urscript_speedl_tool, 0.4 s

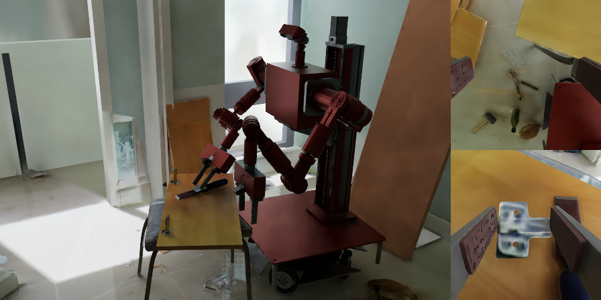R -109 767 1693, -56 73 -39, -57 0 82, 47. L 76 735 1375, -3 100 -1, -36 0 93, 94. Camera 863, 0 34 94, 100 0 0

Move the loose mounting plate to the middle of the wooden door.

speedl(in_tool([-0.054, -0.042, 0.102, 0.13, 0.03, -0.13]), a=5) # right
rq_move(179) # right
speedl(in_tool([0.000, 0.000, 0.000, 0.00, 0.00, 0.00]), a=5) # left
rq_move(0) # left
